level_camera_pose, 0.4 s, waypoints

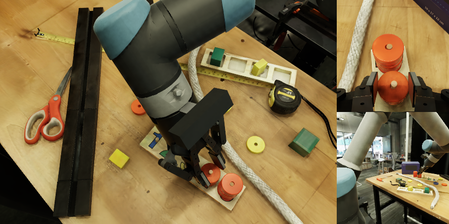R 66 479 134, 44 79 -43, -70 0 -72, 33. Camera 538, -1 89 46, 100 1 0
R517620283544579457430500428033

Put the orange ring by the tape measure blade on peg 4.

R517620283544579457430500428046
